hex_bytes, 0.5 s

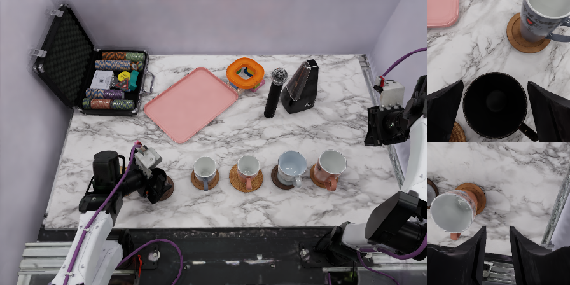R 438 749 436, -11 87 48, 98 1 19, 30. L -161 865 379, 66 46 59, 67 -1 -74, 83. Camera 947, 0 87 49, 100 0 0

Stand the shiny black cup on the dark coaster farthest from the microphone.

800800800800800800A3DA148106D28FD9F39EE000
